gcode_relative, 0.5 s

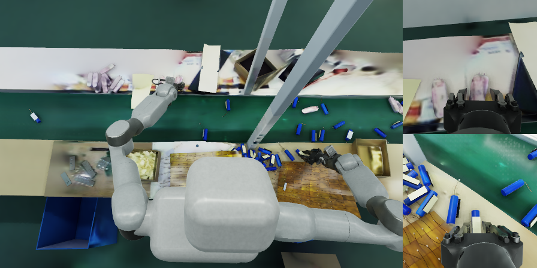R 336 -516 17, 35 32 -88, 66 -75 -1, 28. L 757 174 19, 68 -7 -73, -10 -99 0, 55. Camera 16 6 1336, 30 1 -95, 2 -100 -1

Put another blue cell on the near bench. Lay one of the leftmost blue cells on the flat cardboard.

T1 G91 G1 X13.0 Y13.9 Z59.8 A0.6 B0.4 C0.1 S27.9
T2 G91 G1 X-32.2 Y19.7 Z55.3 A0.1 B0.1 C0.0 S56.7
